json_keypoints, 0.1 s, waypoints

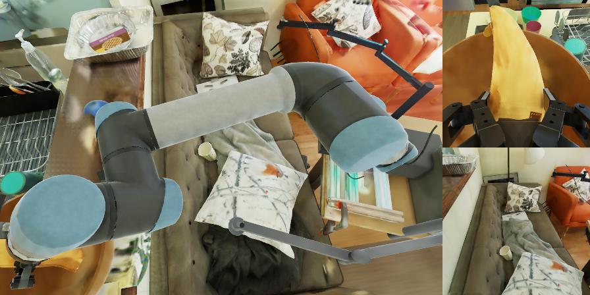R 717 603 747, 63 17 -75, 27 -96 1, 62. Camera 364 574 1199, 10 -48 -87, -98 -21 0
{"arm": {"points": [641.2, 582.5, 837.7, 705.8, 642.9, 746.8, 728.4, 563.7, 747.5]}}

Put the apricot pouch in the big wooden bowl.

{"arm": {"points": [650.4, 584.4, 797.3, 717.6, 625.8, 704.4, 730.0, 584.5, 704.9]}}
